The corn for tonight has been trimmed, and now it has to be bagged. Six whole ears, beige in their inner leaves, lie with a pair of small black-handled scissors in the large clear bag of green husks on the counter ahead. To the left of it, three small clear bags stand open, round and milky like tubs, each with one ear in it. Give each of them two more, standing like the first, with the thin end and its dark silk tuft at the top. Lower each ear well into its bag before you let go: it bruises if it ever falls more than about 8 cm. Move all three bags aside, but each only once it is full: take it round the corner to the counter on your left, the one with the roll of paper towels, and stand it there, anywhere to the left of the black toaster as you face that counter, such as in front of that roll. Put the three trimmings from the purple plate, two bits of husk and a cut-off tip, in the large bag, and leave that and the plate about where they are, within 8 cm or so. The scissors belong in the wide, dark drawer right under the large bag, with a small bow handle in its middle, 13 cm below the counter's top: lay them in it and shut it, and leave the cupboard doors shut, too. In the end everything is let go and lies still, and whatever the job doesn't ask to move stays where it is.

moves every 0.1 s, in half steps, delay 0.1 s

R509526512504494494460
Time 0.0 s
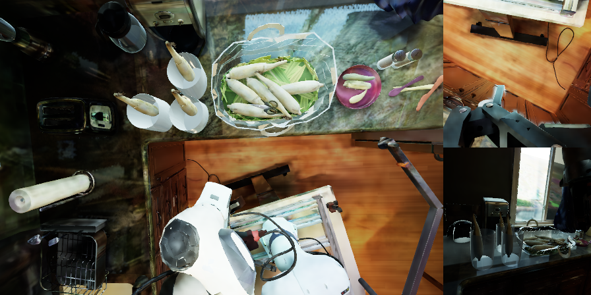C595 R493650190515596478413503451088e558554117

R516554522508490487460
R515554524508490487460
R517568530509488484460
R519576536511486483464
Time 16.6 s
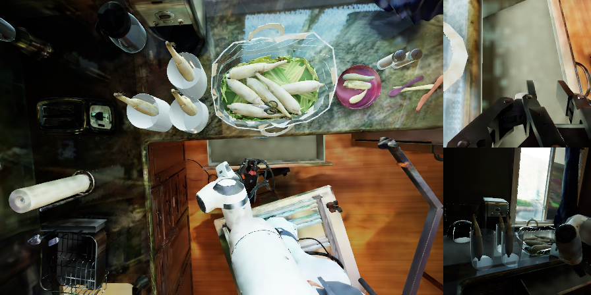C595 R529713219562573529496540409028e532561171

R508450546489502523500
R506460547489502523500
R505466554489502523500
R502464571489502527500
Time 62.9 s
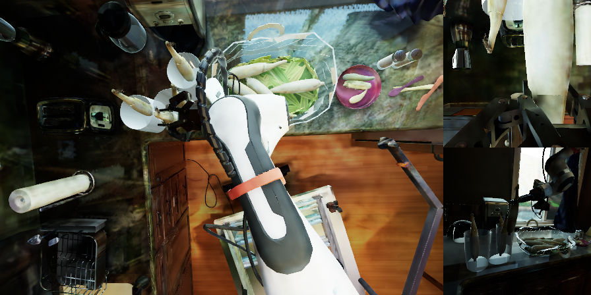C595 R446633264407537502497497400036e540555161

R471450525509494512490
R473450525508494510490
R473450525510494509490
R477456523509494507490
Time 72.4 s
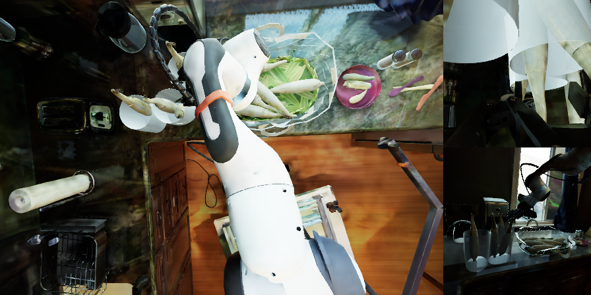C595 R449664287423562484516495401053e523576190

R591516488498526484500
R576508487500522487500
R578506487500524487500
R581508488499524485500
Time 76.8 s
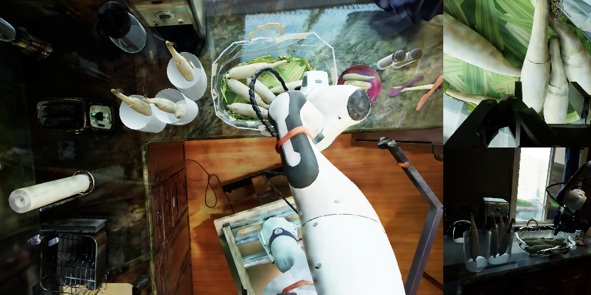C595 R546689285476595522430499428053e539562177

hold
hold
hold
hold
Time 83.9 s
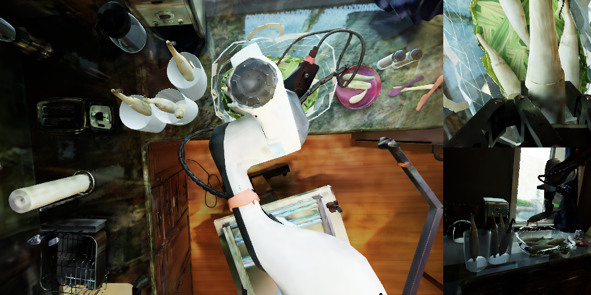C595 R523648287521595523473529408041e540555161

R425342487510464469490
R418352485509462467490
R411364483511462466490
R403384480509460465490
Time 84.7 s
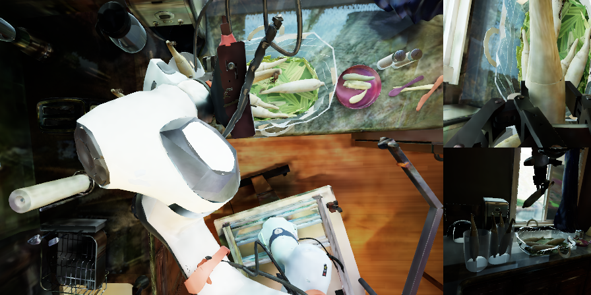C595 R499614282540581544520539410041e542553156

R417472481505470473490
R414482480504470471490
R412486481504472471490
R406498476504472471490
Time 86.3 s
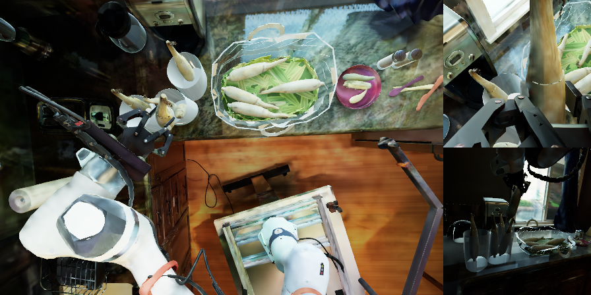C595 R456620266544555571571527435041e523557153

R419522487504478475490
R409526484503474473490
R409532501506468468490
R415534518506466464490
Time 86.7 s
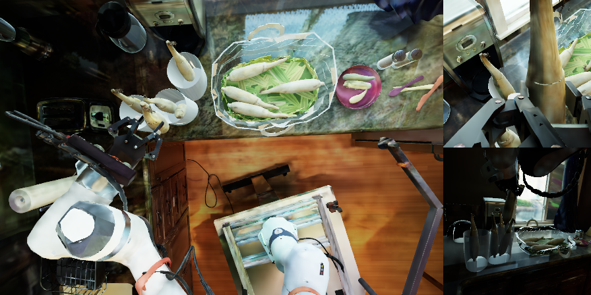C595 R445625263542548577581519444041e516560153

R434526524504472471490
R458520536503476478490
R473510542500478483490
R483504547499480485490
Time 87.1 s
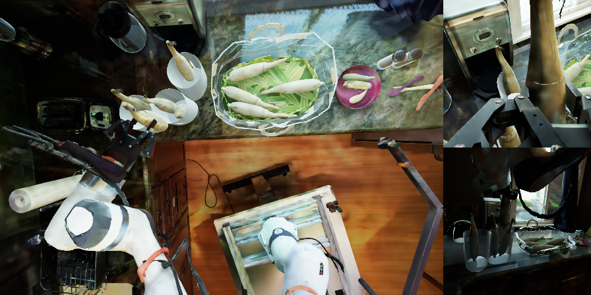C595 R438629264539540583588510453041e510563153

R490504544498482488490
R490506536498484490490
R489510527498486490490
R489512521497486491490
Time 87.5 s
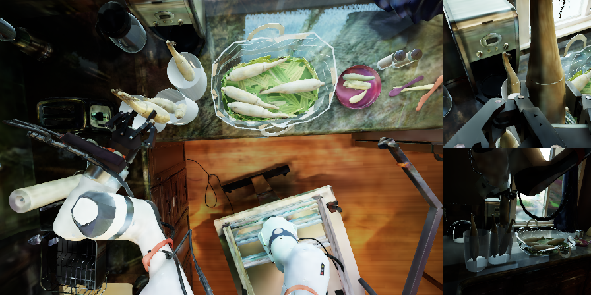C595 R438629271537537585591506459041e510564155

R489512521497486492490
R489512521497486492490
R490510519497488492490
R490510512496490495490
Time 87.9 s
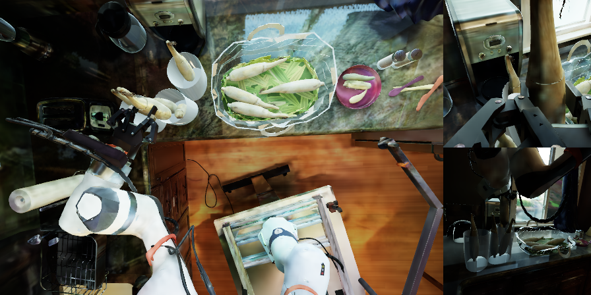C595 R439629274535535587592503462041e510564155

R488510509496490495490
R485508505497490497490
R486508503495492498490
R486508503495492498490
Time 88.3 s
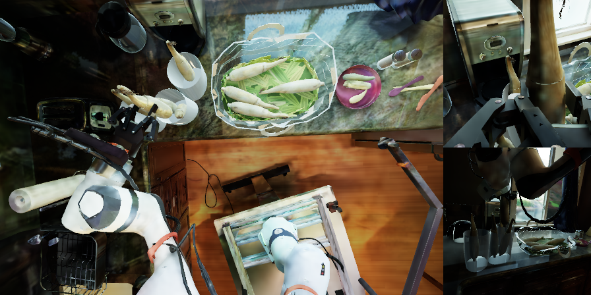C595 R439629275535534588593502463041e510564156

R486508503495492498490
R491508503497494497490
R494506502
R498504501
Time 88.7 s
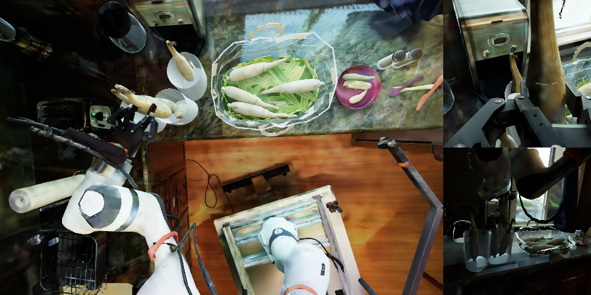C595 R438630275532535588594500465041e510564156

hold
hold
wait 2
R497502492508502505490
R494506483518504508490
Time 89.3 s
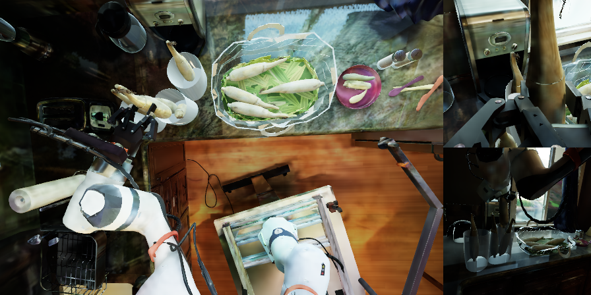C595 R437631275532535588594500466041e509565156

R493534475523506511490
R492562467527508511490
R496582472522508507490
R501590478518508504490
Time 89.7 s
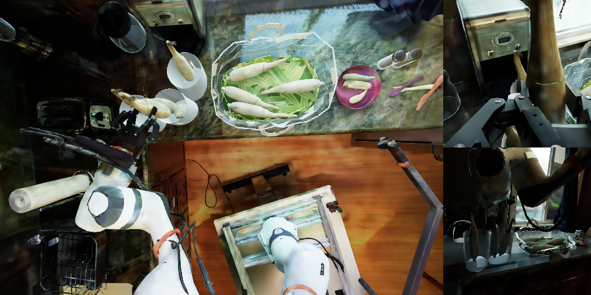C595 R436636273530529591594506466041e507566155

R504566488513506502490
R505562492513506502490
R504564492513506502490
R503552490511506502490
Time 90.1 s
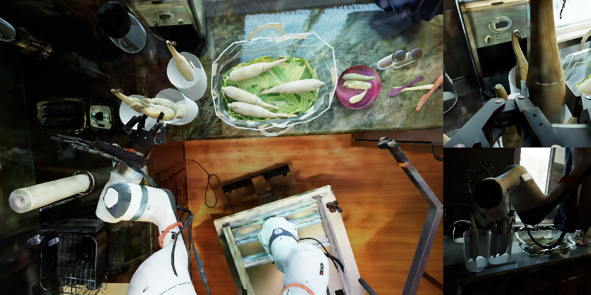C595 R436650272531526592594508466041e500571156

R503560490511506500490
R504560492509504501490
R502558493509504501490
R501538496509504501490
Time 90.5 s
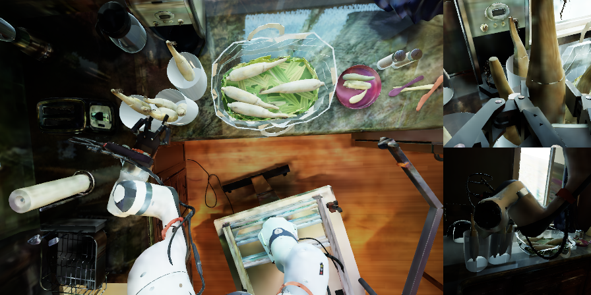C595 R436660271532524592594508466041e496575156

R497532497507504502490
R495524498508504504490
R493522498508504504490
R495520498508504504490
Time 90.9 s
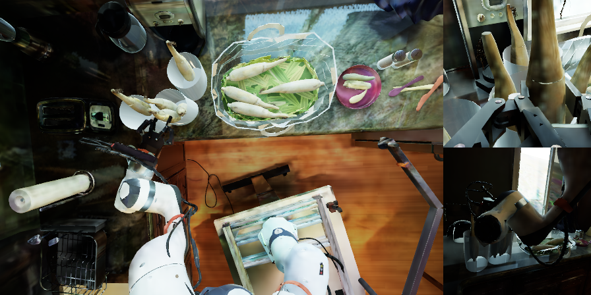C595 R437666271532522592594507465041e493578157

R495518498508504504490
R495516498508502504490
R493514498508502504490
R492512496508502504490
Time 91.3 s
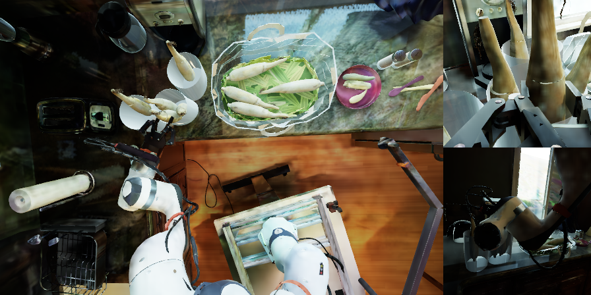C595 R437670271532522592594507465041e491581157

R493510498506504504490
R493504498506504504490
R495500498506504504490
R495496498506504504490
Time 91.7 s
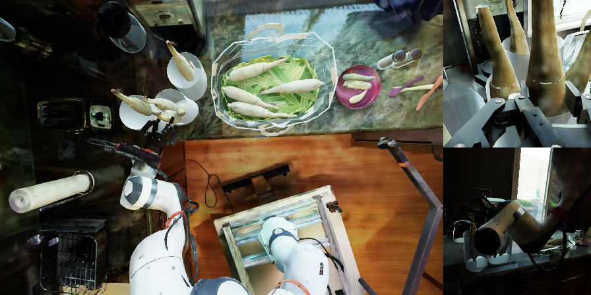C595 R436672271532521592594507466041e490582157

R497496497506504504490
R497494497506504504490
R497494497506504504490
R499494496505504502490
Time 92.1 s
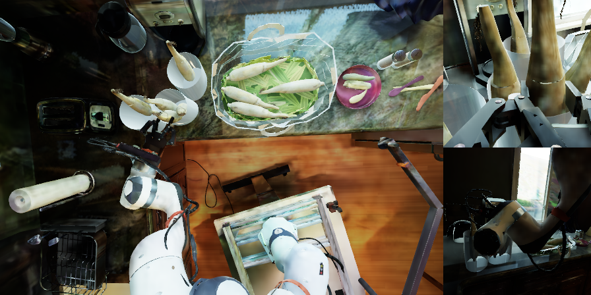C595 R436673271532521592594508466041e489582157

R501496496
R503496497
R503498497
hold
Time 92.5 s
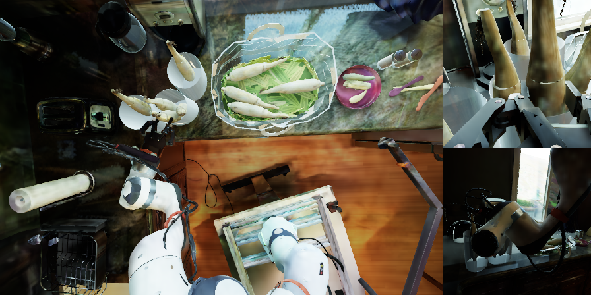C595 R436672270533519592593510465041e489583157

hold
hold
hold
R502502499498500501517
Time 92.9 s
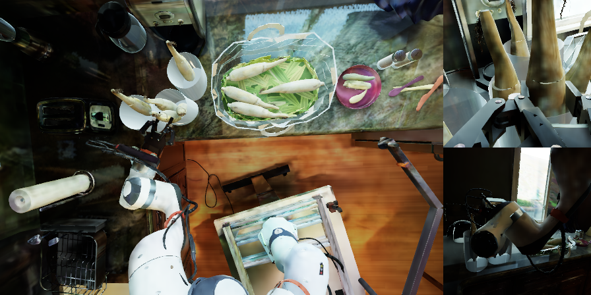C595 R436672270533519592593510464041e489583157

R502500499498500501517
R500500500498500501517
R500502500498500501510
R501504497
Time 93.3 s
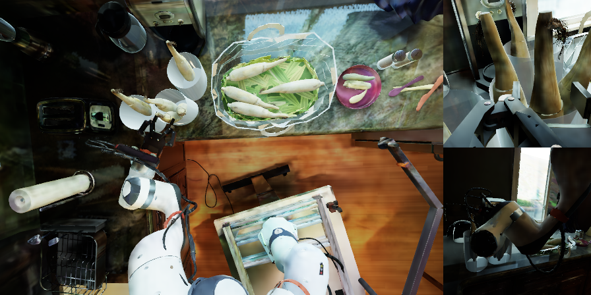C595 R436671270534518592593510464057e489583157

R504506499
R504506499
R504506499
R502506499
R502504499
R502504499
R492498471
R480490444
R479486442
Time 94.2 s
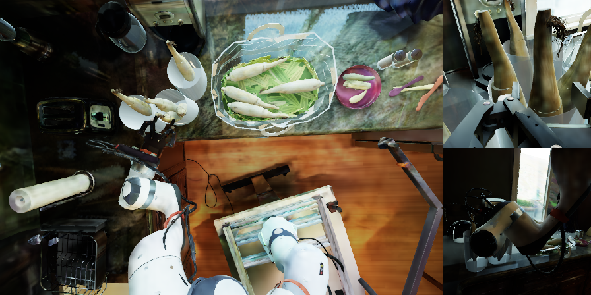C595 R435672269534519592593510464058e489583156

R478478423
R482472415500502500500
R482466409
R489468429
